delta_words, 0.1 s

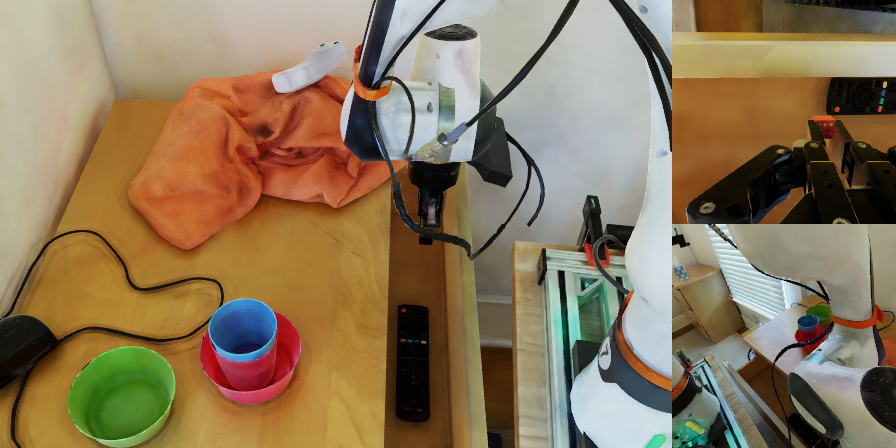R 141 838 753, 1 100 -7, -7 -7 -99, 14. Camera 774, 0 74 68, 100 0 0

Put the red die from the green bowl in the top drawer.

R left 2 down 46 away 11 tipleft 1 close 13
